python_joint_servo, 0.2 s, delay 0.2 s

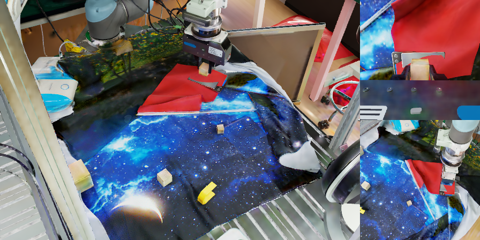R joints 10 -95 115 -109 -90 72, 399 186 81, 0 0 -100, -87 -49 0, 29. Camera 1196 -382 930, -57 34 -75, 51 86 0
arm.servo_j([0.177, -1.658, 2.010, -1.909, -1.574, 1.253])
arm.gripper.move(0.029)

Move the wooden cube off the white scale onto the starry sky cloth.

arm.servo_j([-0.060, -1.510, 1.851, -1.898, -1.578, 1.016])
arm.gripper.move(0.000)
